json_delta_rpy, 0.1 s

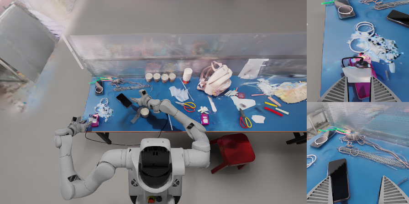R 584 168 124, 59 53 -60, 58 -80 -15, 91. L 358 553 98, 61 -10 -79, -18 -98 -1, 42. Camera -125 -2 1328, 48 1 -88, 0 -100 -1

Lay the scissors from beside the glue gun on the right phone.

{"right": {"position": {"x": -2.0, "y": -13.9, "z": 5.3}, "rotation": {"roll": 0.6, "pitch": -0.1, "yaw": -0.5}}, "left": {"grip": 0.36}}
